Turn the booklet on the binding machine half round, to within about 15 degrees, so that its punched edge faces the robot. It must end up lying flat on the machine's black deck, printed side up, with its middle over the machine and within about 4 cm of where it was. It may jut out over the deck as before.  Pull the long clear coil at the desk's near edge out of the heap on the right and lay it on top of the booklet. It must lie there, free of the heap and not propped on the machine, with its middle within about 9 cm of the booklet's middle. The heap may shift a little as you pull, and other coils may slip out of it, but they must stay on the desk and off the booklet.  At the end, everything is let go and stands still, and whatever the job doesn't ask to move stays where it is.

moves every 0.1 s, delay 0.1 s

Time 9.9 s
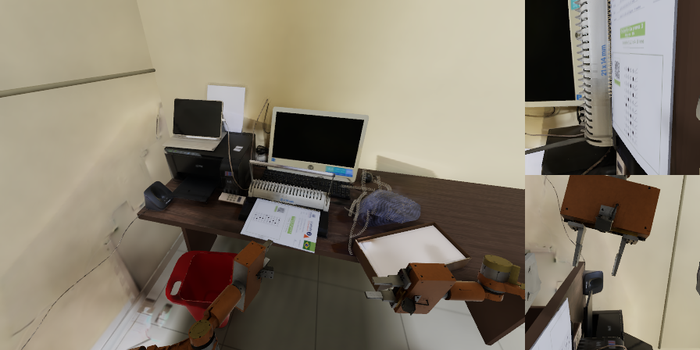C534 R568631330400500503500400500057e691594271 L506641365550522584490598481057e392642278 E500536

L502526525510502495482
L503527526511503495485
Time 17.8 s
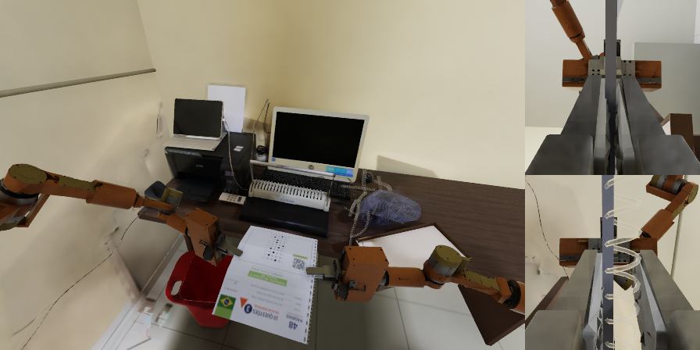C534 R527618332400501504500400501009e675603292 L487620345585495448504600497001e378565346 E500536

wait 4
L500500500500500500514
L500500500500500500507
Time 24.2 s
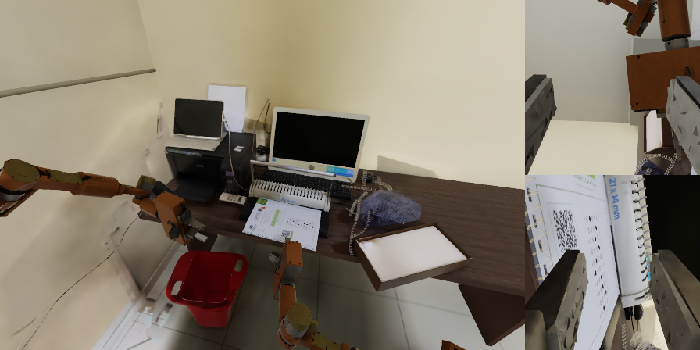C534 R524643377509519598528405516022e594644274 L460619361586496449503600497039e374562346 E500536

R527472491489509520500e499500497
R527483499492514518500
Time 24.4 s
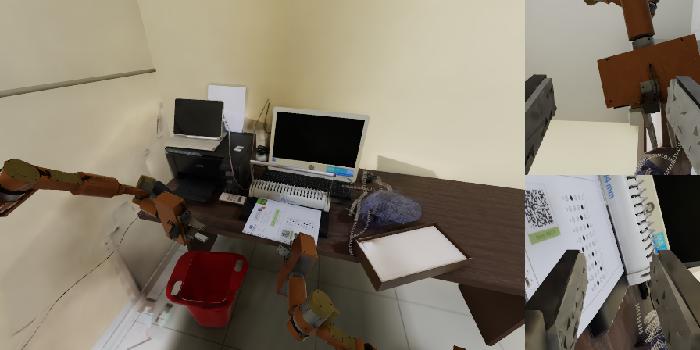C534 R531638375512529595543412521022e594644273 L460619361586496449503600497039e374562346 E500536

R527494505495519516500
R527500509497521515500
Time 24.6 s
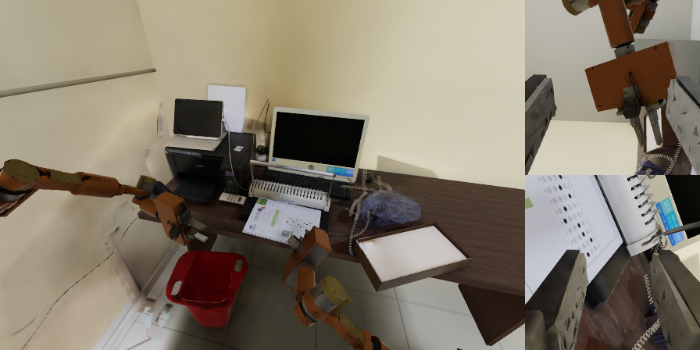C534 R538636376522534591556419517022e590643273 L460619362586496449503600497039e374562346 E500536

R527503511498522514500e480492512
R528503512498523514500e482490519
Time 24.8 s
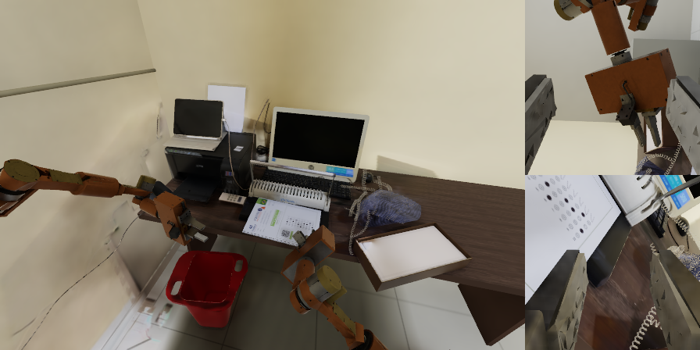C534 R543637378533539586567427507022e585642274 L460619362586496449503600497039e374562346 E500536

R528502512498523514500
R527503511498523514500
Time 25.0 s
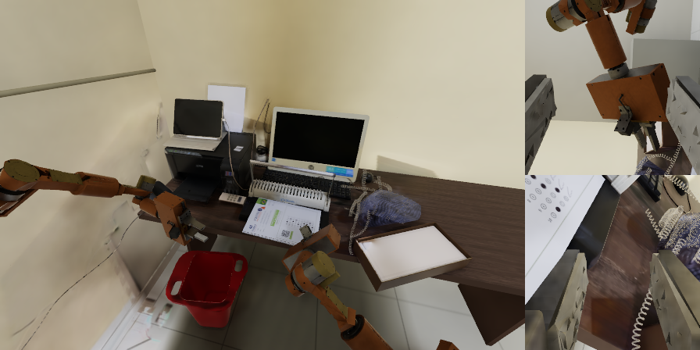C534 R551638381544544578575434494022e581640278 L460619361586496449503600497039e374562346 E500536

R527503512498523514500
R528503512498523514500e491483531
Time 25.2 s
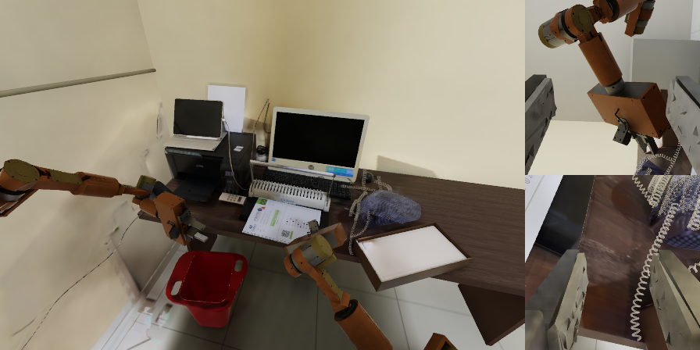C534 R557639383552550569580442481022e577637283 L460619361586496449503600497039e374562346 E500536

R528502512498523515500e496482534
R528502513498523514500
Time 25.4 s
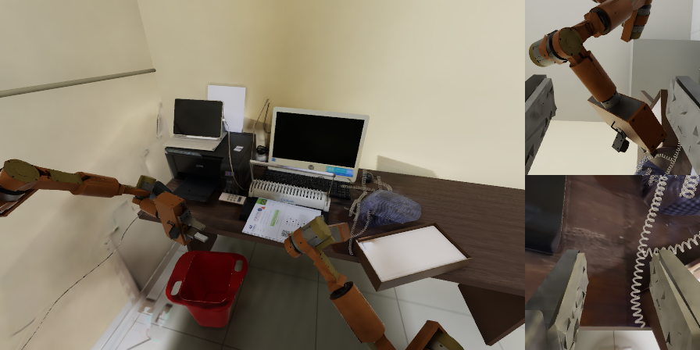C534 R562640385557557559582452468022e575633289 L460619361586496449503600497039e374562346 E500536

R527503512498523514500
R525506512498519512500
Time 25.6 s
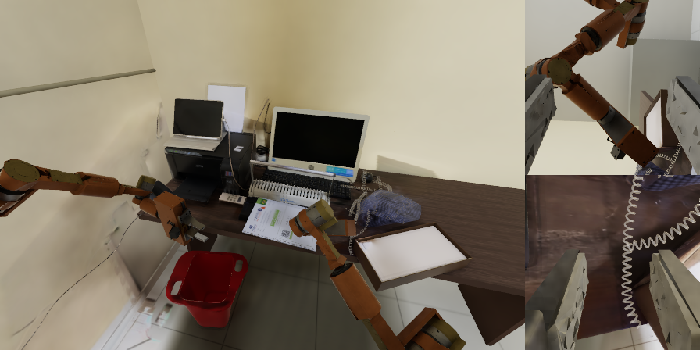C534 R569641387560564547579460454022e573629294 L460619361586496449503600497039e374562346 E500536

R524510513499515509500e508488522
R522516514499509505500e515495516
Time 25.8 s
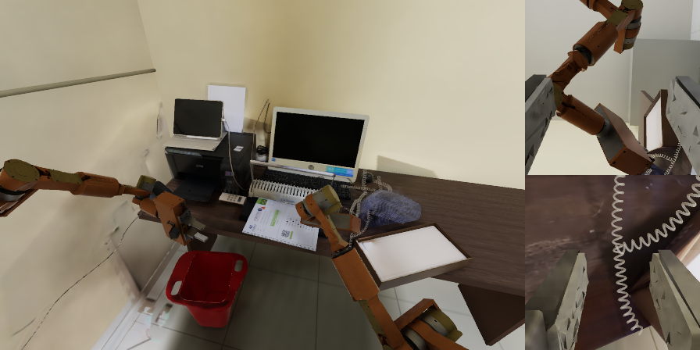C534 R573643390560569540576466445022e574627298 L460619361586496449503600497039e374562346 E500536

R520520515499503502500
R514516510
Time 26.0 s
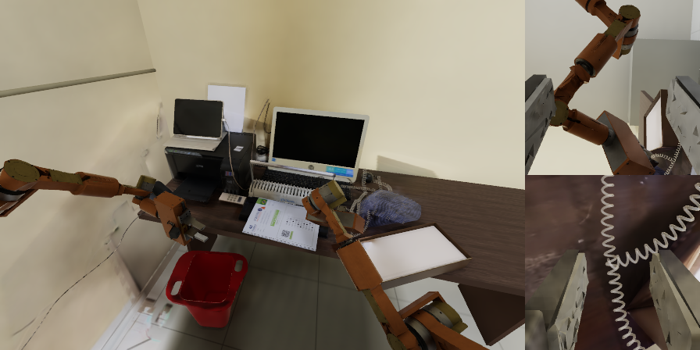C534 R578647393561570538575466443022e577626301 L460619361586496449503600497039e374562346 E500536

R509510505
R504504503
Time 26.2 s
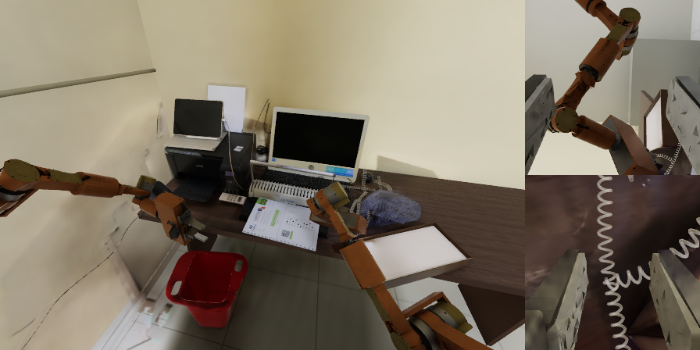C534 R581649395561570537574466443022e579627301 L460619361586496449503600497039e374562346 E500536

hold
hold
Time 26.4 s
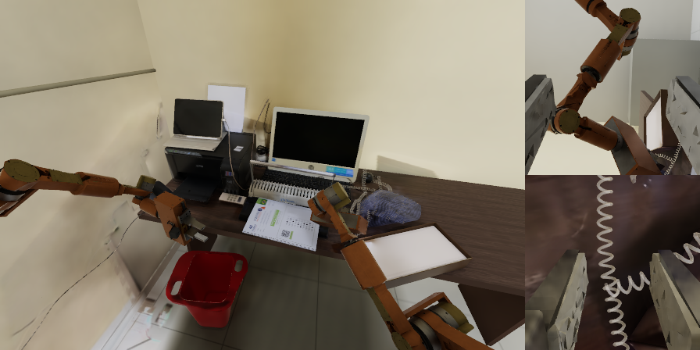C534 R581649395561570537575466443022e579627301 L460619361586496449503600497039e374562346 E500536

hold
R501503502
R502504504501499500500
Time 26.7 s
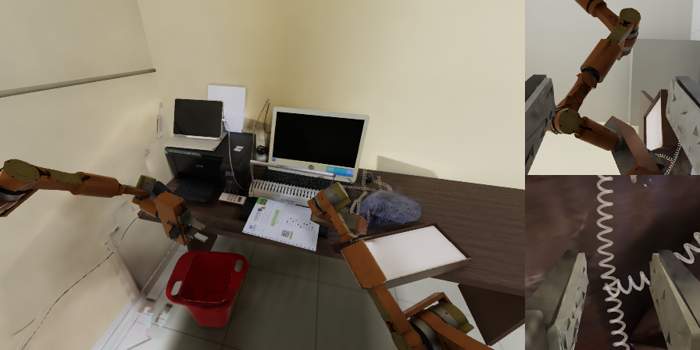C534 R581650395561570537575466443022e579627301 L460619361586496449503600497039e374562346 E500536

R505508507501497500500
R508512510500497500500
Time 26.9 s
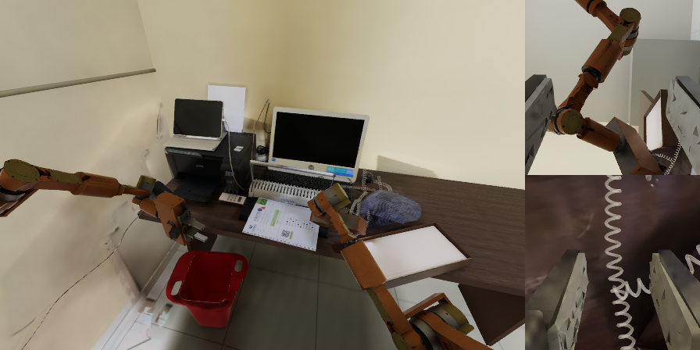C534 R581652396559570539576467444022e580627301 L460619361586496449503600497039e374562346 E500536

R510512510
R510511510500499500500
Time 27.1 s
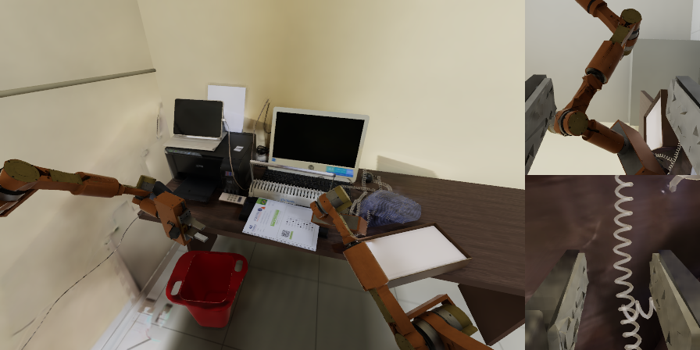C534 R583654399559570540577467445022e582627301 L460619361586496449503600497039e374562346 E500536

R510510509
R510509508
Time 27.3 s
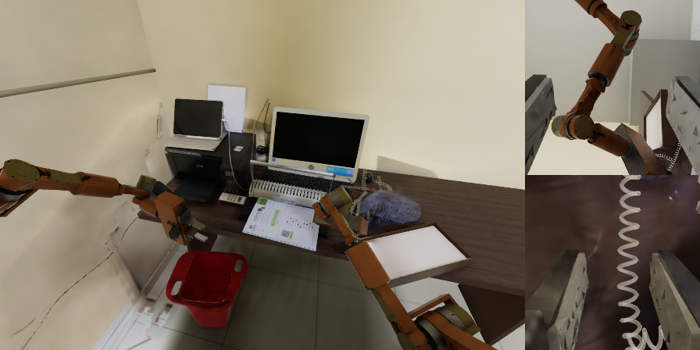C534 R585656401559570541577467446022e583628301 L460619361586496449503600497039e374562346 E500536

R507506506
R504504503
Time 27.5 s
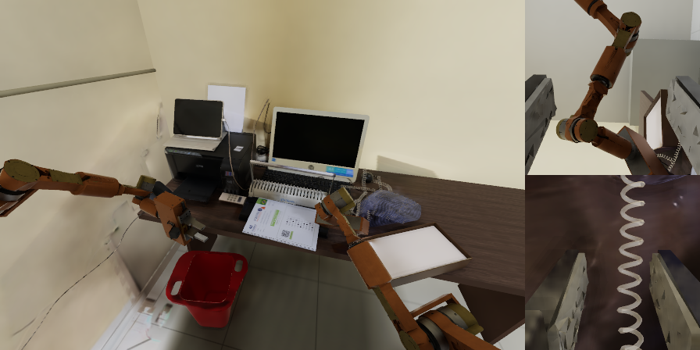C534 R587658402559570540577467446022e584627301 L460619361586496449503600497039e374562346 E500536

R502502501500500500479
R501501500500500500479
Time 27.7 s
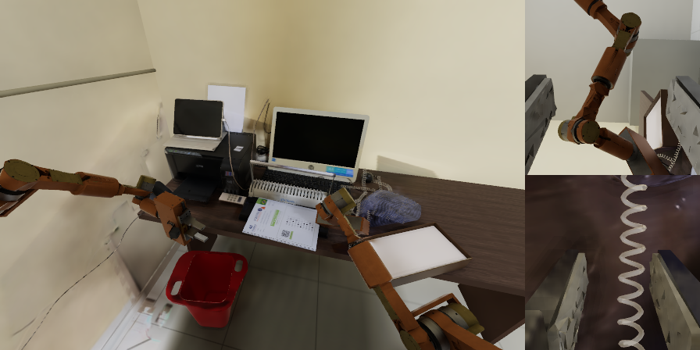C534 R587658402559570541577467446008e584627301 L460619361586496449503600497039e374562346 E500536

R500500500500500500493
R500500500500500500493
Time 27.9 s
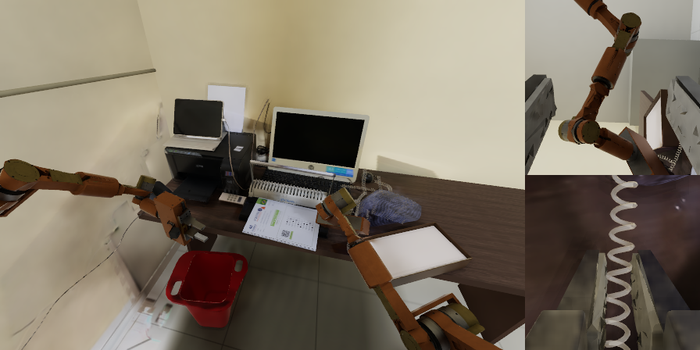C534 R587658402559570541577467446008e584628301 L460619361586496449503600497039e374562346 E500536

R500500500500500500493
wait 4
R499501499
R498501498
R497502495
R495503493
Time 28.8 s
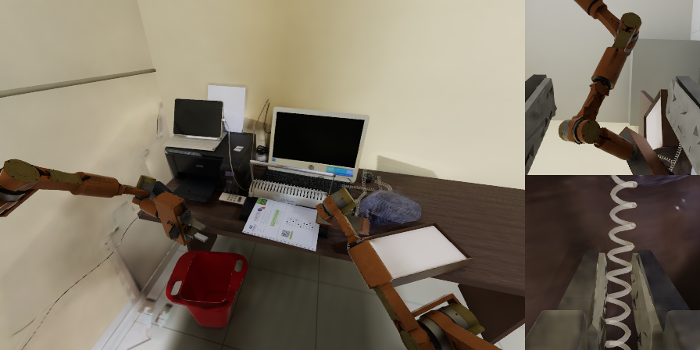C534 R587658402559570541577467445008e584628301 L460619361586496449503600497039e374562346 E500536

R492502494
R489502496
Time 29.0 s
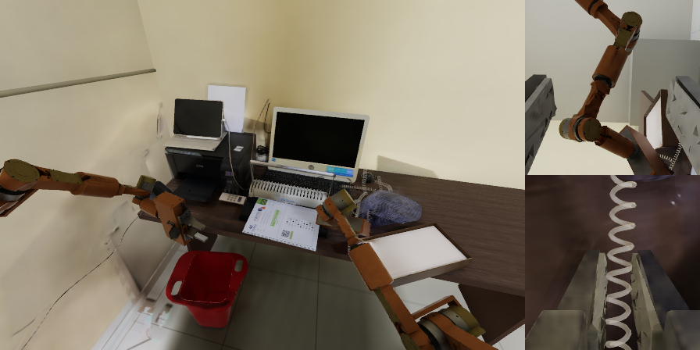C534 R586659401559570541577467445008e584628300 L460619361586496449503600497039e374562346 E500536

R487500498
R485498500
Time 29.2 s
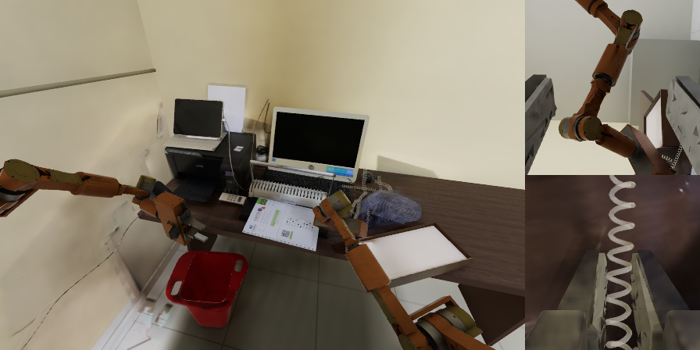C534 R584659400559570540577467445008e582628300 L460619361586496449503600497039e374562346 E500536

R488498501
R492498501
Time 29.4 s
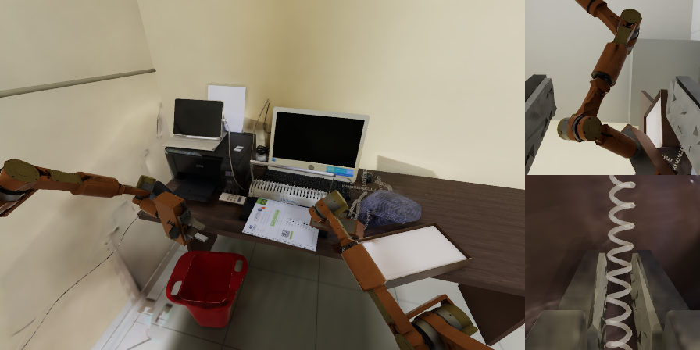C534 R581659400559570540577467445008e580627301 L460619361586496449503600497039e374562346 E500536

R496499500
hold
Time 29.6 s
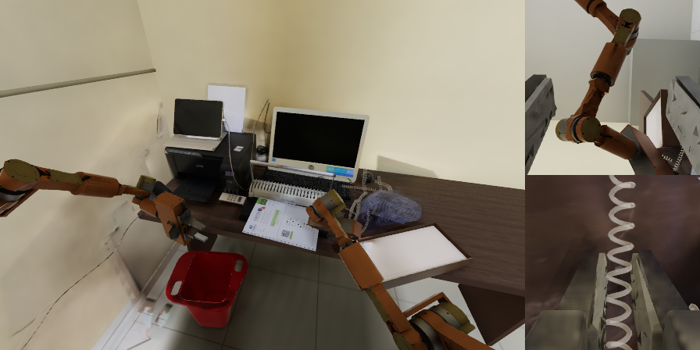C534 R580659400559570540577467445008e580627301 L460619361586496449503600497039e374562346 E500536

hold
hold
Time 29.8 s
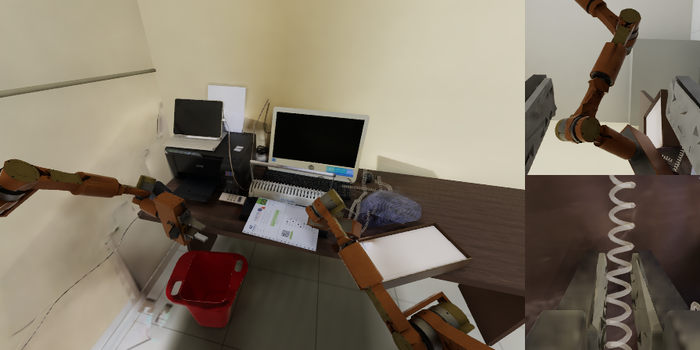C534 R580659400559570540577467445008e579627301 L460619361586496449503600497039e374562346 E500536

R497495501500499500494
R495490501499498500494
R488482501498496502494
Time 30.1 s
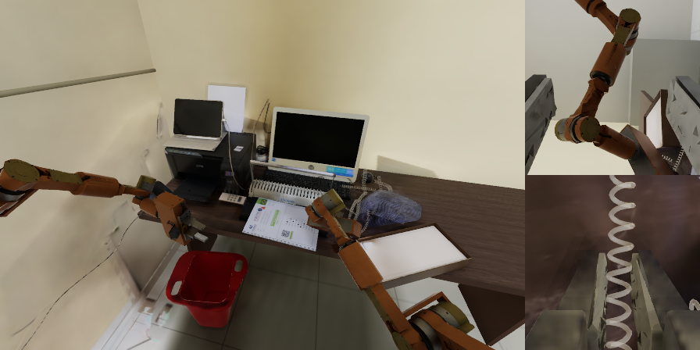C534 R579657400559570540577466447008e579626301 L460619361586496449503600497039e374562346 E500536

R481474502498494503494
R469476505496488506494
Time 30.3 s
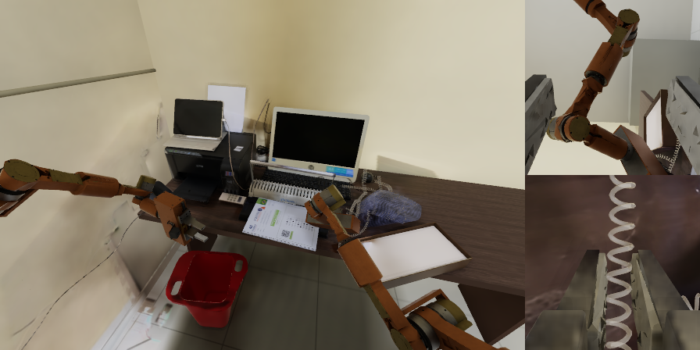C534 R575652401555572542581467451008e578625303 L460619361586496449503600497039e374562346 E500536

R460481507494484508494
R452488509493482509494
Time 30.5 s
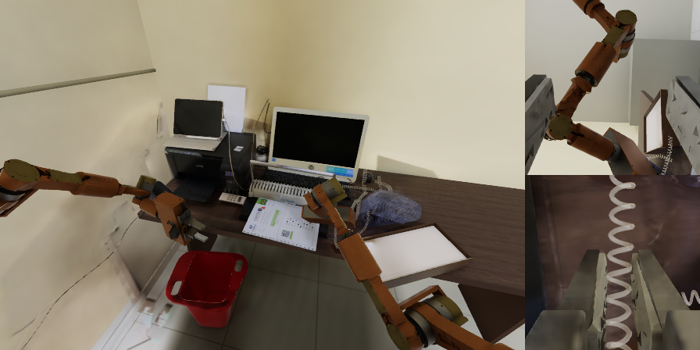C534 R566648402545577544588470463008e575623305 L460619361586496449503600497039e374562346 E500536

R447493512492479510494
R445501515492479510494
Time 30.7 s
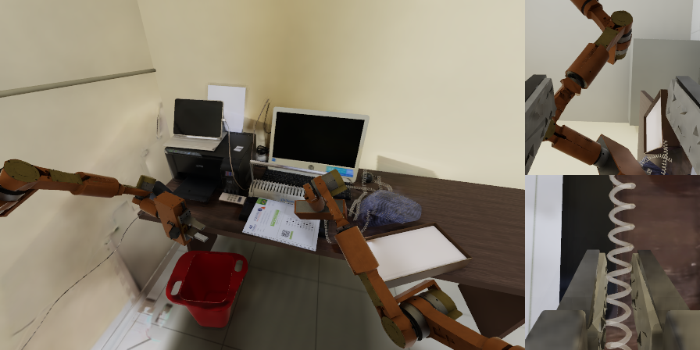C534 R554646405531583546595475480008e573619307 L460619361586496449503600497039e374562346 E500536

R445508516492480510494
R452512514493483509494e494482516
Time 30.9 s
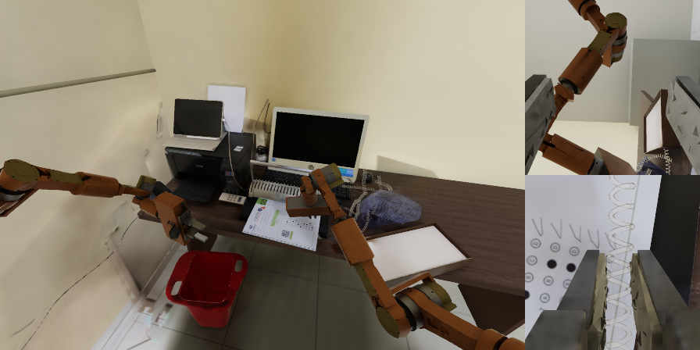C534 R543649409518588544598482496008e570616310 L460619361586496449503600497039e374562346 E500536

R459514513495486507494e496483515
R475516509497492504494
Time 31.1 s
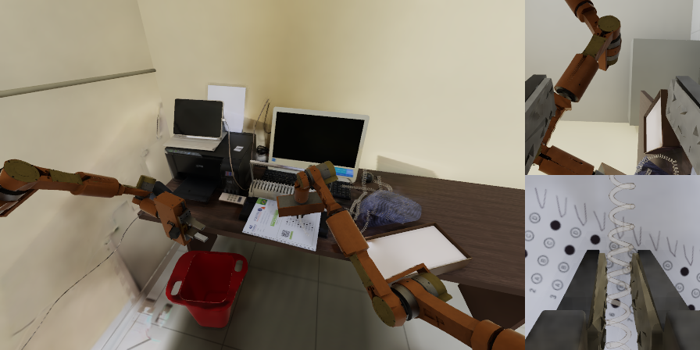C534 R532652411507591541599489509008e569612313 L460619361586496449503600497039e374562346 E500536

R487518504499497501494
R494514502
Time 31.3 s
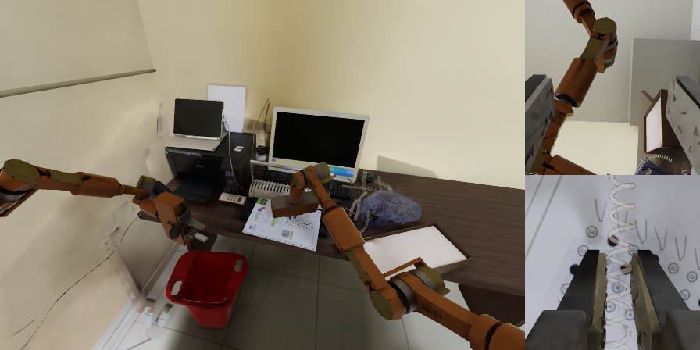C534 R530655413505591541599489511008e569611314 L460619361586496449503600497039e374562346 E500536

R497508501
R499504500
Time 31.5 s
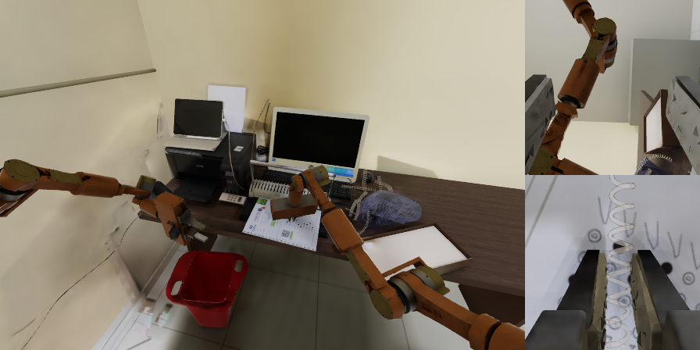C534 R530658413505591541599489511008e568611314 L460619361586496449503600497039e374562346 E500536

hold
hold
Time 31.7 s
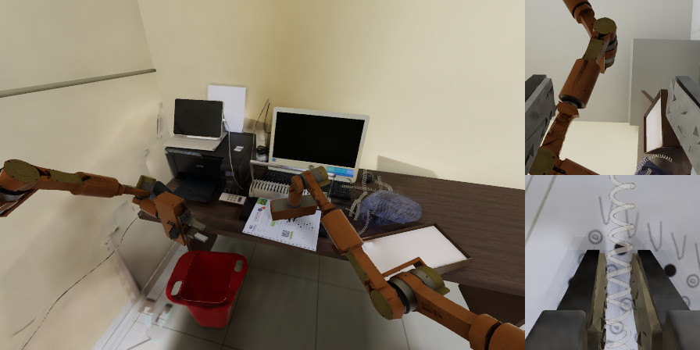C534 R530658413506591541599489511008e568611314 L460619361586496449503600497039e374562346 E500536

hold
R500500500500501501520
R500500500500501500520
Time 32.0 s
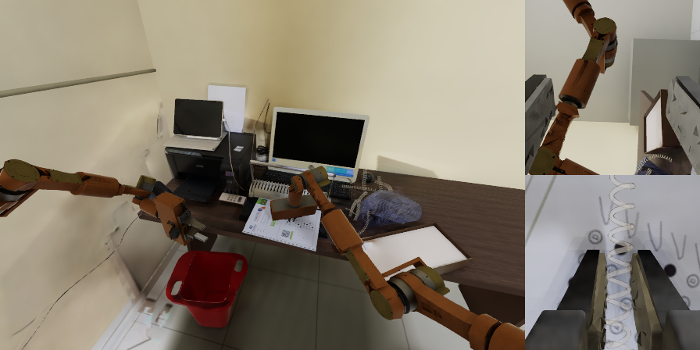C534 R530657414506591542599489510019e568611314 L460619361586496449503600497039e374562346 E500536

R500499500500500500507
R500500500
